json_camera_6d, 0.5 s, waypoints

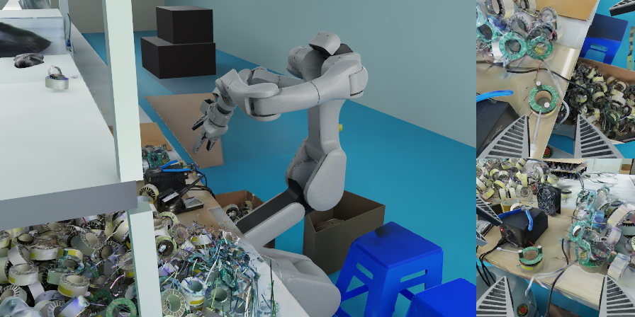R -151 -121 2266, -57 74 -36, -72 -23 66, 119. L -146 -38 2078, -38 62 69, 75 -22 62, 60. Camera 816, 0 -94 -34
{"right": {"position": [-0.151, -0.121, 2.266], "rotation": [-0.401, -0.633, -0.663, -0.716, -0.234, 0.657], "gripper": 0.119}, "left": {"position": [-0.146, -0.038, 2.078], "rotation": [-0.535, -0.754, 0.380, 0.753, -0.221, 0.620], "gripper": 0.060}}

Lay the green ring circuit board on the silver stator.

{"done": true}
